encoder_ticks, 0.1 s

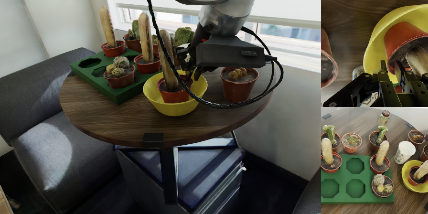R joints -36 37 9 -80 22 105 -90, 636 -243 88, 7 47 -88, -80 55 23, 19. Camera 229 -578 379, 52 62 -59, 71 -70 -11
1633,2464,2145,1133,2302,3247,1022,19

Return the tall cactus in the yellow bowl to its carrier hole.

1637,2467,2148,1123,2300,3263,1021,20
